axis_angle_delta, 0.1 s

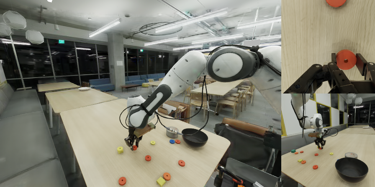R 647 154 34, 2 0 -100, 1 100 0, 36. Camera 168 558 547, 70 -68 -24, -70 -72 -1

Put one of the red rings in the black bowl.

position: -4.8 -5.6 5.5; rotation: -0.15 0.99 -0.05 1.3; gripper: 0.0
